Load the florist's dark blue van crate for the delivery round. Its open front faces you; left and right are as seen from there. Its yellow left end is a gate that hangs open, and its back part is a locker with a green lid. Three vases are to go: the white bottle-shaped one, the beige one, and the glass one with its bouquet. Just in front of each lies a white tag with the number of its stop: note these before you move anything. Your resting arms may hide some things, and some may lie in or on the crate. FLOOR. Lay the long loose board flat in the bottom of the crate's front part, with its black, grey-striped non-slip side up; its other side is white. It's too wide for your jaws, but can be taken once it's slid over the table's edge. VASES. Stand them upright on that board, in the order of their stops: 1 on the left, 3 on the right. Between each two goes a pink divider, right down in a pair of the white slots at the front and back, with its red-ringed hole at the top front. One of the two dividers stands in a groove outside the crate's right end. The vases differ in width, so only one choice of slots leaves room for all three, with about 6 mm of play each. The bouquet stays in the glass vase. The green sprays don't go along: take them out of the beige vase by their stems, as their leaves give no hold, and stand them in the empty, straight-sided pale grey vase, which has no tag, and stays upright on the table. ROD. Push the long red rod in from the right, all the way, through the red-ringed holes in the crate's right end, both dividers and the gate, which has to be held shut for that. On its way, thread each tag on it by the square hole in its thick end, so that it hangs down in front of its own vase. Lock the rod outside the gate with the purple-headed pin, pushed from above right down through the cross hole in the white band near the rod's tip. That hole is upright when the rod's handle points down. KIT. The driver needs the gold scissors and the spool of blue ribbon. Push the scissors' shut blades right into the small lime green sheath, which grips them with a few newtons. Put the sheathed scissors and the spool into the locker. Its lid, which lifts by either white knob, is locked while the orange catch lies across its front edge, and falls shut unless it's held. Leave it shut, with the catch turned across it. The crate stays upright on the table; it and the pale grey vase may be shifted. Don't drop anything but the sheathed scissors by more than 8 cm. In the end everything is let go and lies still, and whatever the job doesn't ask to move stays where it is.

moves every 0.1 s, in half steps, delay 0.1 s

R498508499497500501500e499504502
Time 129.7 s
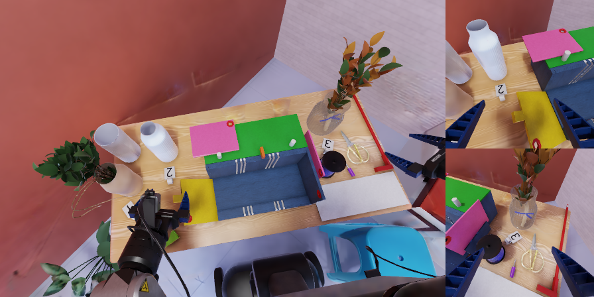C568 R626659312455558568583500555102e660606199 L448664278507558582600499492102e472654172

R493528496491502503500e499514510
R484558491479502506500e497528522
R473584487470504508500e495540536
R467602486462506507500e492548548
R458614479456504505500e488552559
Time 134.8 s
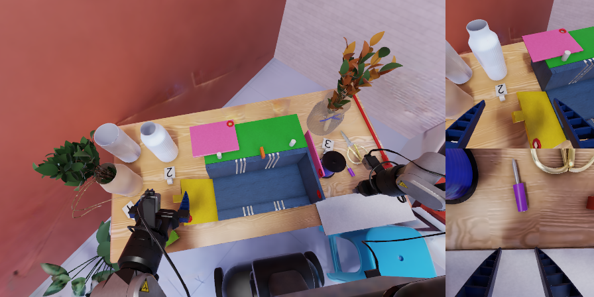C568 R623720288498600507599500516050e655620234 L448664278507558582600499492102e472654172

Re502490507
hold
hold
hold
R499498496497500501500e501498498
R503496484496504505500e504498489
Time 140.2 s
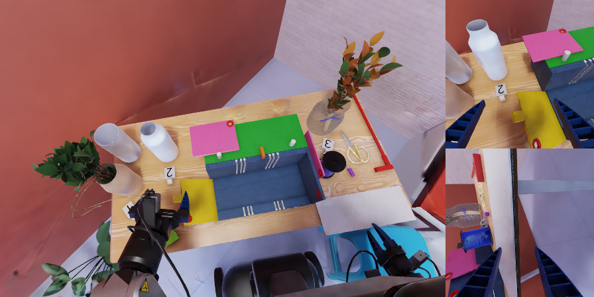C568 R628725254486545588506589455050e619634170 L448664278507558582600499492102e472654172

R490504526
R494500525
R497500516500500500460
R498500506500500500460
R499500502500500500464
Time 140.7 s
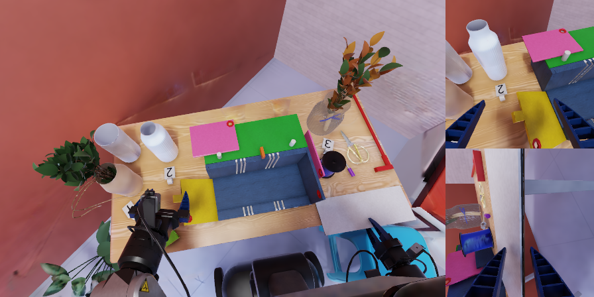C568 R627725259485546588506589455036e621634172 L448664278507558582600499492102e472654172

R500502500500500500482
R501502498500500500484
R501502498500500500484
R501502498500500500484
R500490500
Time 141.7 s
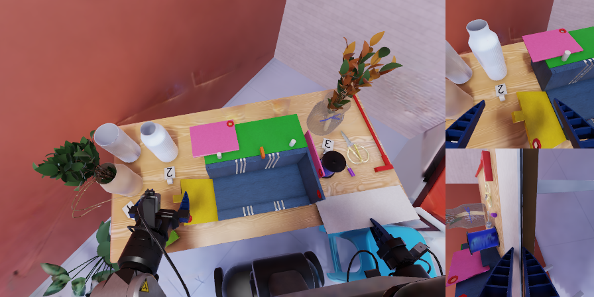C568 R627720260485545588506589455012e622630169 L448664278507558582600499492102e472654172

R501470498500500500489e517470486
R499478496498498499491
R499478496498500499492
R501474498499500502493
R501470498499500502494
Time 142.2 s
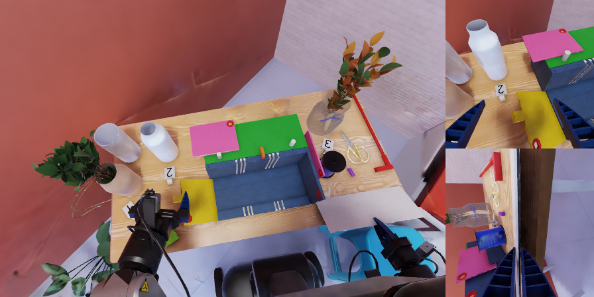C568 R626713261485545588506589455006e624625165 L448664278507558582600499492102e472654172

R503476499498500499495
R500474500
R499466504
R501464504
R503470505
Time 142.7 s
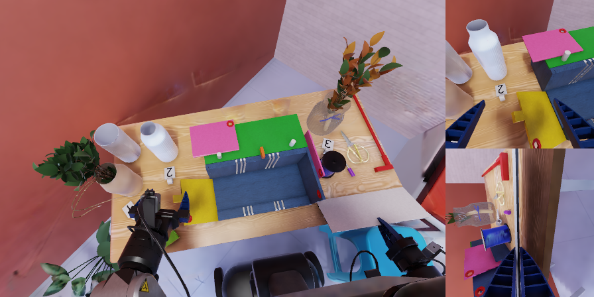C568 R626707260485546587507589454005e626620163 L448664278507558582600499492102e472654172

R501482503
R501490503
R501492503
R501492503
R501494503
R499494502
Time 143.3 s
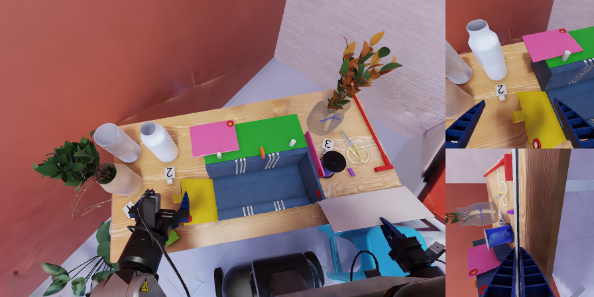C568 R627705260485546587507589454005e626617162 L448664278507558582600499492102e472654172

R499494502
R499496502
hold
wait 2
R500490506501504503496e497498497
R500466519505512512496e490490491
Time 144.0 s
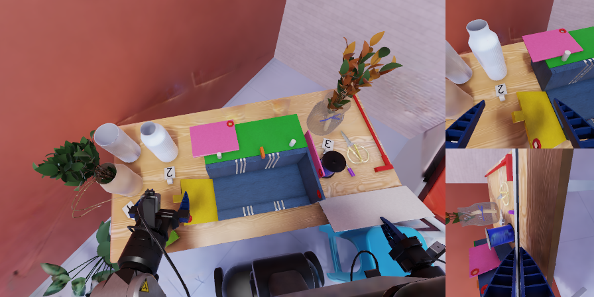C568 R627704261485546588506589455005e626617161 L448664278507558582600499492102e472654172

R499438531506524521496e484480483
R496414539508530530496e479470475
R488400540508532536496e475464473
R486396538507530538496e474462475
R480404531506524535496e475464478
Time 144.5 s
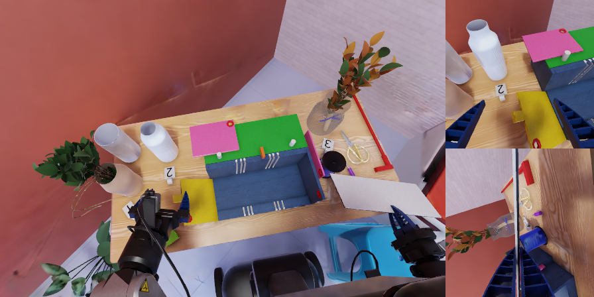C568 R626685270497538592472588463005e622611157 L448664278507558582600499492102e472654172

R483422522504518528496e480472483
R488452513502510520496e486482490
R496482505502504507496e495494496
hold
hold
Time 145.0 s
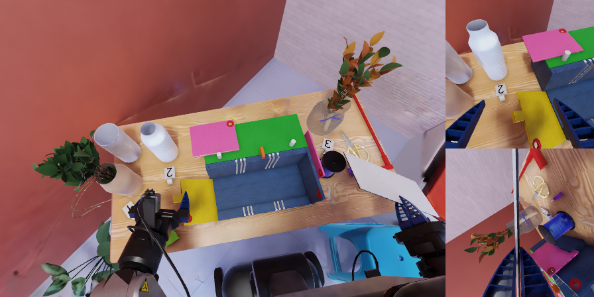C568 R623671274501535594453583469005e618606154 L448664278507558582600499492102e472654172

hold
hold
R496502501e500502500
R489502509500498500496e503508503
R476502522502494501496e510520509
R461500538504490501496e516532515
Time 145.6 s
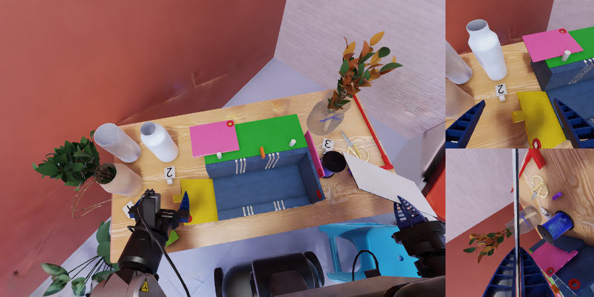C568 R622672274501536593453582469005e618606154 L448664278507558582600499492102e472654172

R448500547504486501496e520542523
R434494557506484502496e522548530
R422490564508480500496e526556537
R406484567510476501496e529562547
R395480570511472497496e528566557
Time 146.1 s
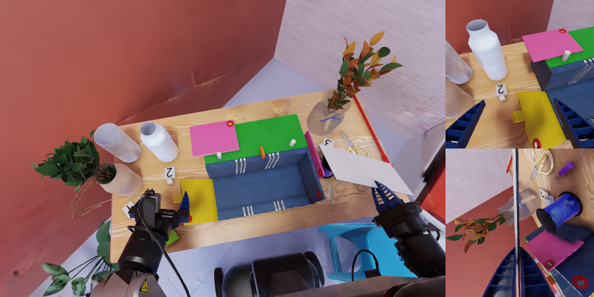C568 R609672286489532594456583466005e623617160 L448664278507558582600499492102e472654172

R382472570512468495496e528568565
R370462567513466493496e527568575
R360452559515462492496e524566585
R355444549518458489496e521562594
R352438538521456486496e518556604
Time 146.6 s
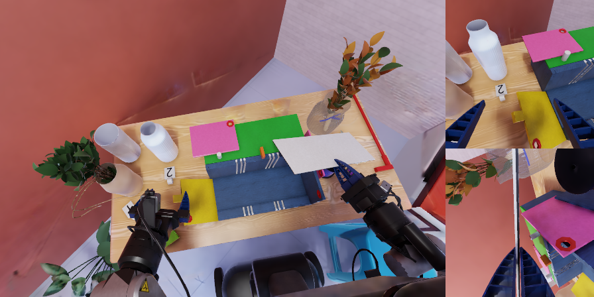C568 R575665303461525589475590464005e631635180 L448664278507558582600499492102e472654172

R349432527524454482496e513550613
R350430512525452479496e511542621
R356430497529452473496e505532625
R362432485534452471496e502520628
R372436473535452469496e497508631
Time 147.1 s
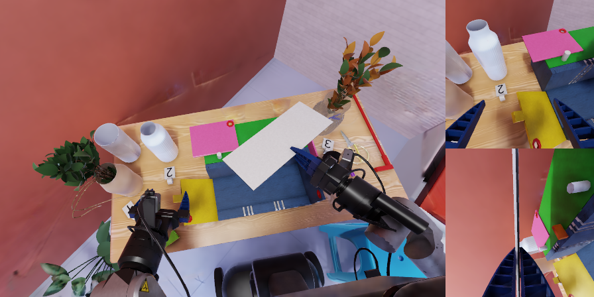C568 R538650307432520570508598480005e634645209 L448664278507558582600499492102e472654172

R387444465538452466496e493496630
R401450461543454463496e488486626
R417460457543458461496e485474621
R430466457544460459496e483464616
R445472460546462460496e481456609
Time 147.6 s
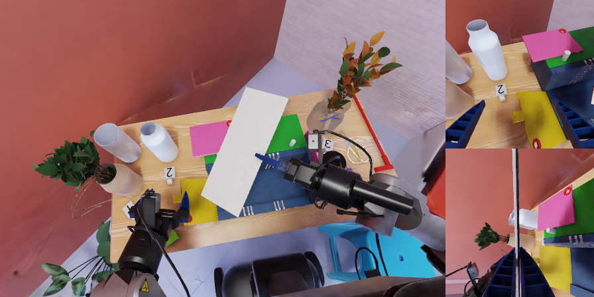C568 R513640297416527547541588524005e631642240 L448664278507558582600499492102e472654172

R460478467548464460496e481450597
R472484475546468460496e479444588
R483486482545472462496e480440580
R491488489545474464496e481438569
R497492495542478467496e482440559
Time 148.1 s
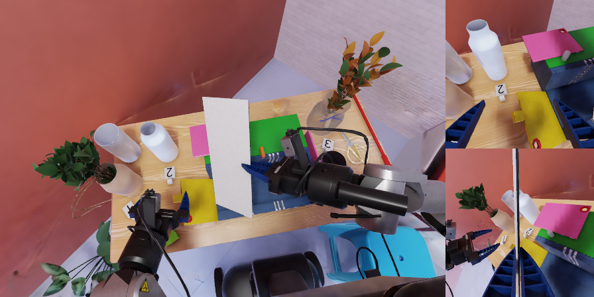C568 R505637290416542535554551567005e626629263 L448664278507558582600499492102e472654172

R503490503539482470496e482442551
R507490504534484471496e483444543
R510488507531488474496e485450535
R510488509525490479496e487456527
R508492509520492483496e490466520
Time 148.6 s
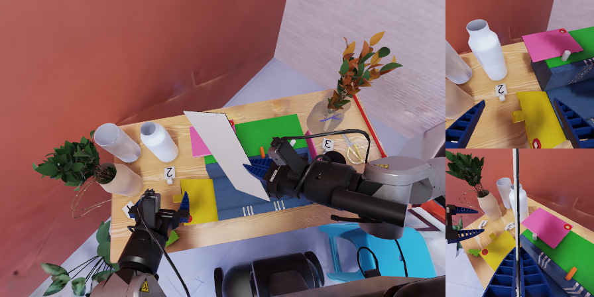C568 R507636291424552538551513585005e623616274 L448664278507558582600499492102e472654172

R507492511516496488496e493474515
R506494508511498493496e495484509
R503496503505498497496e499492504
R501498503
hold
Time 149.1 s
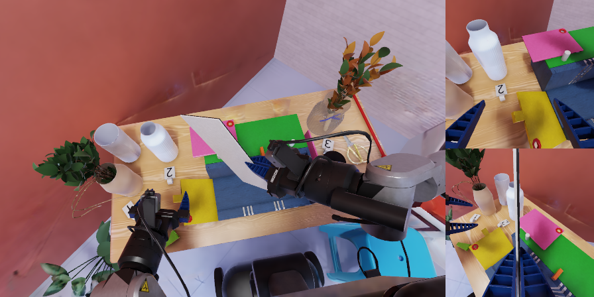C568 R508635292426554540549502587005e622612277 L448664278507558582600499492102e472654172

hold
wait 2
R496514499500498494496e488498505
R490550493501492477496e464496516
R483598482501482456496e432492525
R487632473502472438496e406484532
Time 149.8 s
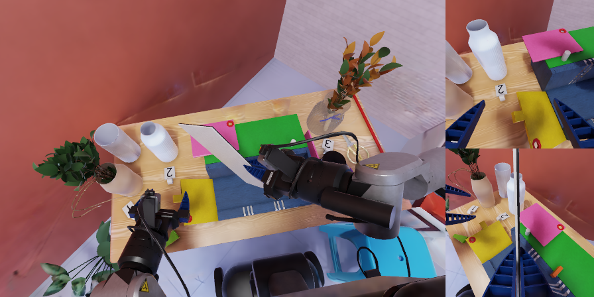C568 R507642291431563537544495590005e616610279 L448664278507558582600499492102e472654172

R504644472509466425496e389474528
R527638479513462418496e380464522
R548618494517464417496e381460511
R560586515521468425496e395460501
R556552522519474439496e418466495
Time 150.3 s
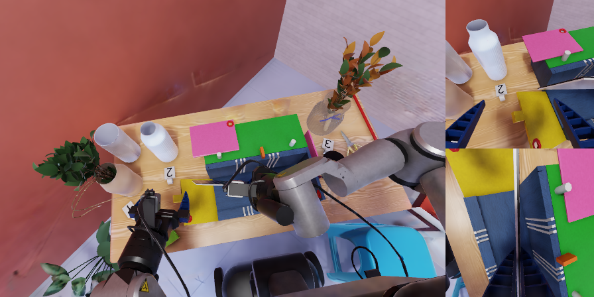C568 R513676286477593530500470595005e590604284 L448664278507558582600499492102e472654172

R537524522514486462496e449478495
R515506513507496485496e480490498
R505500504
hold
hold
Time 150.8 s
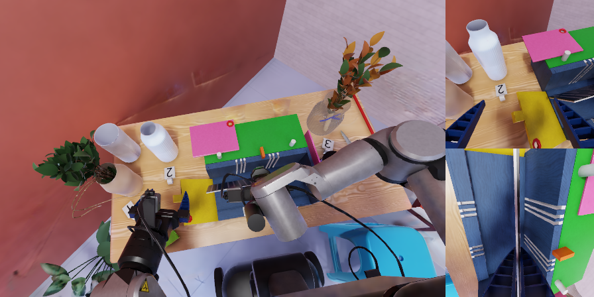C568 R519681289496593536484464592005e580600284 L448664278507558582600499492102e472654172

hold
hold
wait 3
R506508508 L500500500500500500460
R510518516 L500500500500500500460
R511522520 L500500500500500500460e474482475
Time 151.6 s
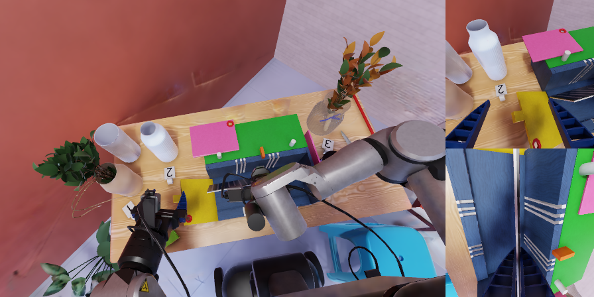C568 R520682290496593536484464592005e580600284 L448664278507558582600499492078e472654172

R509518513 L500500500500500500472e464476466
R509516513 L501506496497502501484
R510520516501500503496 L502500501500500500495
R511522518 Le472478477
R510518509 Le467474471
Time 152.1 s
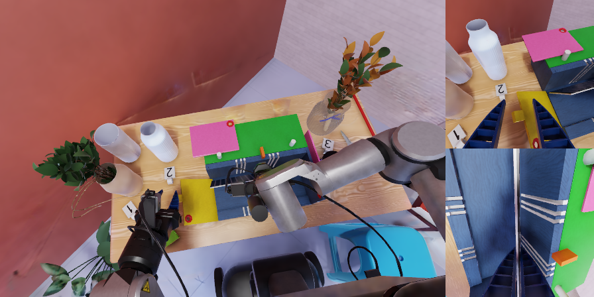C568 R522686294495593537484463592005e583602284 L448664278507557582600499493040e469652168

R507518513 L503504497
R505522516
R505522516
R501518511
R501510504500500500540
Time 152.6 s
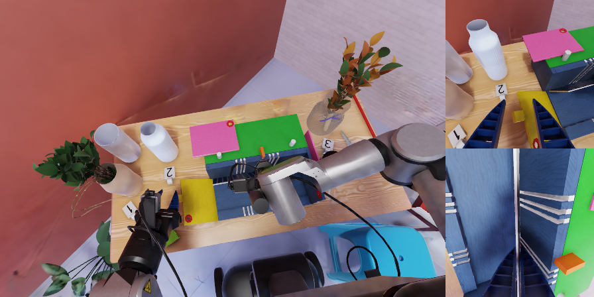C568 R524691297495593537484463592005e585603284 L448664278507558581600499492040e466649166

R500504500500500500540 Le488490492
R501504498500500500540 Le490492493
R501504498500500500540
R501504498500500500532
R501502498500500500517
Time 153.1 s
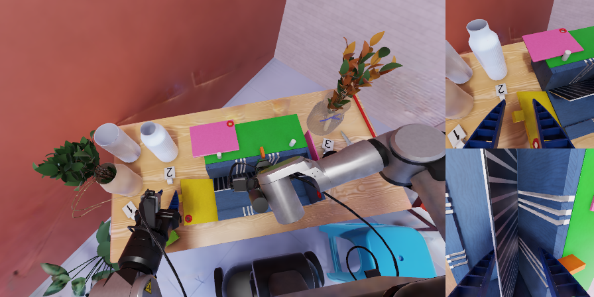C568 R523691298495593537484462591062e585604284 L448664278507558581600499492040e464648165

R501502498500500500505
hold
hold
hold
R500508494
R502514486
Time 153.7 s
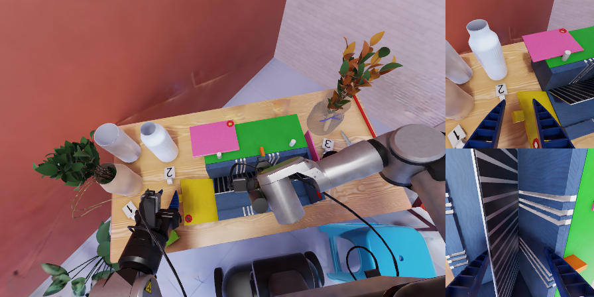C568 R523692298495593537485462591079e585604284 L448664278507558582600499492040e464648164

R503518482
R503520484
R502522486
R502522486
R502520488
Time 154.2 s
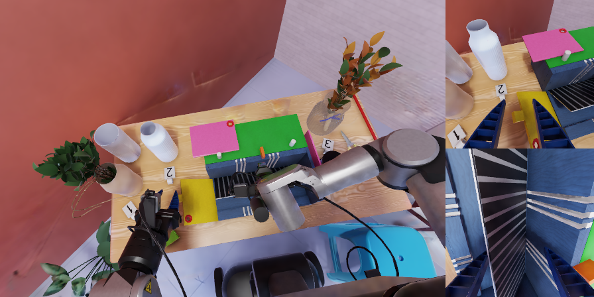C568 R524697294496593537484462591079e584607283 L448664278507558582600499492040e464648164

R502520488
R502522488
R502522488
R501520490
R501520490
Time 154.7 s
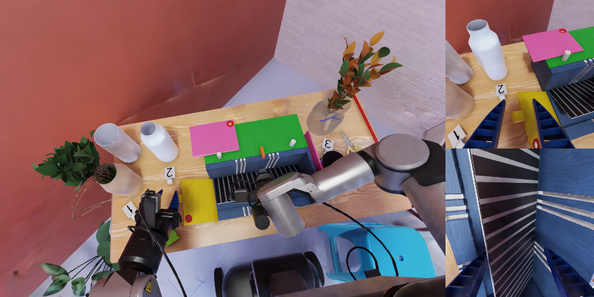C568 R525702291496593537484462591079e583611281 L448664278507558582600499492040e464648164

R501522490
R502522488
R501522490
R500522492
R501514496
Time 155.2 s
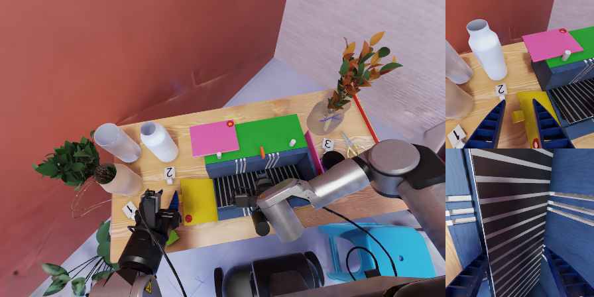C568 R525707288496593537484462591079e582614280 L448664278507558582600499492040e464648164

R501512496
R501512496
R500514494
R500506492
R501500490
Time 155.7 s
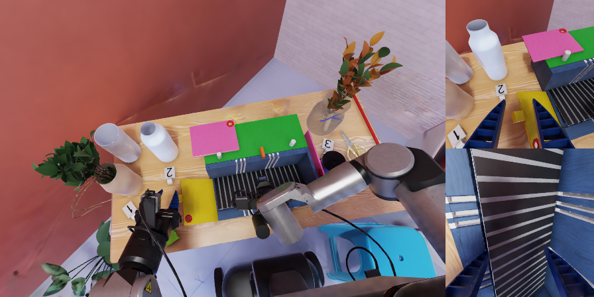C568 R525710286496593537484463591079e582616279 L448664278507558582600499492040e464648164

R501496490
R501496490
R500494494
R499492496
R499490497
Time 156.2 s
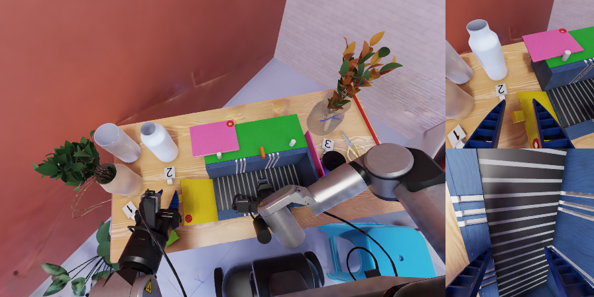C568 R526710284496593537484463591079e582616279 L448664278507558582600499492040e464648164

R498488499
R498488499
R498488499
R498488499
R500488500
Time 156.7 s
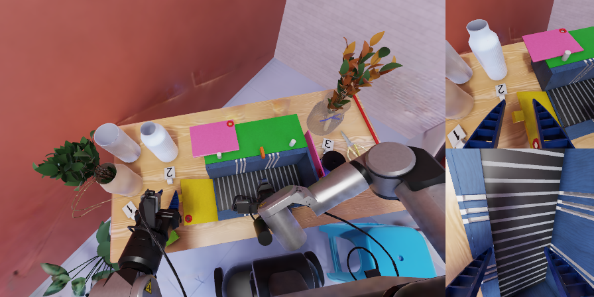C568 R526708283496593537484463591079e582615279 L448664278507558582600499492040e464648164

R500488500
R498490499
R498492499
R497496501
R497498501
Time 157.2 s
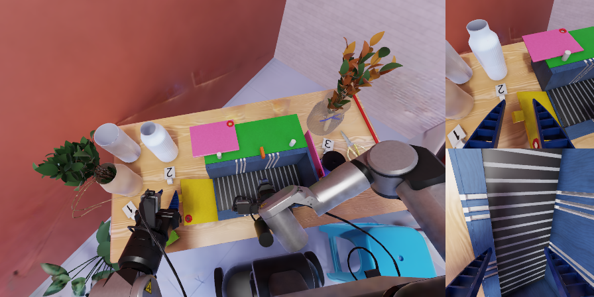C568 R526706283496593537484463591079e583614280 L448664278507558582600499492040e464648164

R497498501
R497498501
R499498502
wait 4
R509490511497512501500e511494505
R536462538493542508500e540478514
R565426573490574514500e574460525
R584396587490590520500e597446524
R583382582493592523500e604440516
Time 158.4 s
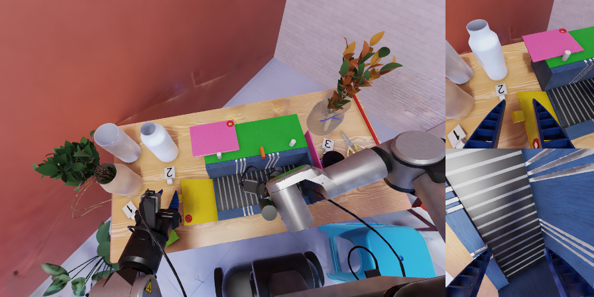C568 R536695292503595531524469592079e592609283 L448664278507558582600499492040e464648164

R572390564494574519500e588446506
R544424539498546514500e559464499
R518468516500518506500e525484499
R504494501
hold
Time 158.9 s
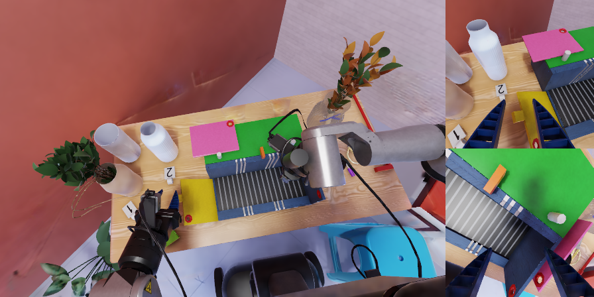C568 R549677303504597525566478572079e609599284 L448664278507558582600499492040e464648164

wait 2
R525500520494524506500e525498495
R583496570485576521500e575494481
R635486611482616530500e611488465
R627482596488598526500e592486466
R564492545496546511500e543494482
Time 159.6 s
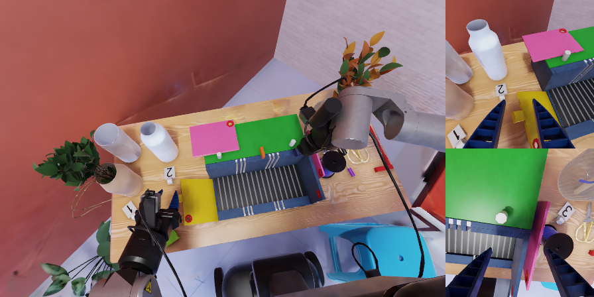C568 R566675317499599515596496528079e622598281 L448664278507558582600499492040e464648164

R515500507499510502500
hold
hold
hold
hold
R500502500500500500460
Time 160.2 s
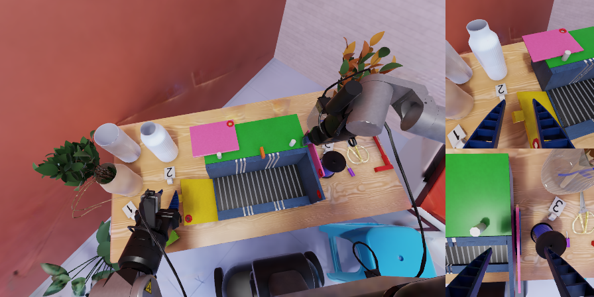C568 R571674320498599514599499516079e627597279 L448664278507558582600499492040e464648164

R500502500500500500460
R500502500500500500460
R500500500500500500479
R500500500500500500491
hold
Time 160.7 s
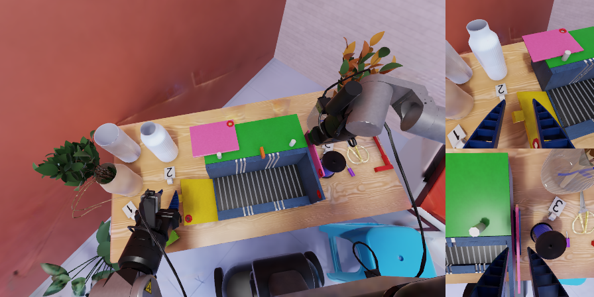C568 R571674320498599514599499516027e627597279 L448664278507558582600499492040e464648164

hold
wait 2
R500512500
R500524500
R503532497
R503524497497500501500
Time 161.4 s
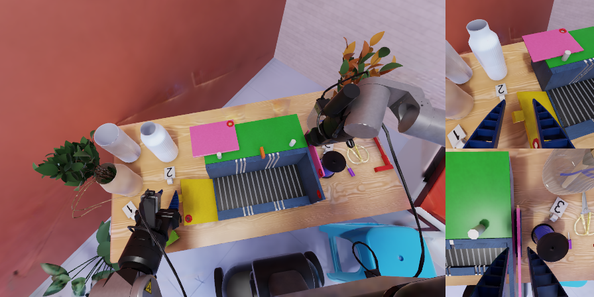C568 R570677320498599514599500516026e626598279 L448664278507558582600499492040e464648164

R503522497
R504524499
R503526499
R503524499
R503518499
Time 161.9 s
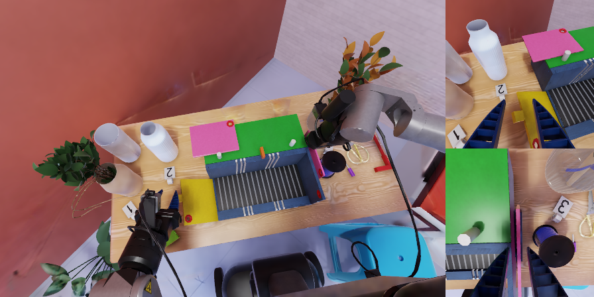C568 R570682320497599513599501516026e626601278 L448664278507558582600499492040e464648164

R504508499501500498474
R502504501501500498474
R501502498500500500487
hold
hold
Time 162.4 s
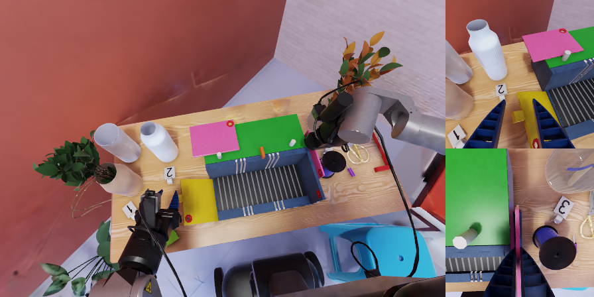C568 R571684320498599514599500516005e626601278 L448664278507558582600499492040e464648164

hold
R503490499
R503478499
R503468503
R500464506
R502466507
R503466505
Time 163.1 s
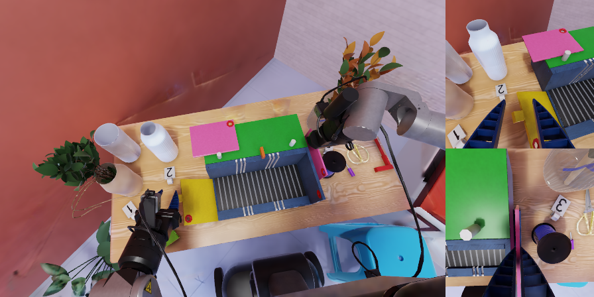C568 R571679319498599513599500516005e627599278 L448664278507558582600499492040e464648164

R501478504
R499490504
R499496502
R499496502
R499496502
R499496502
R499496502
hold
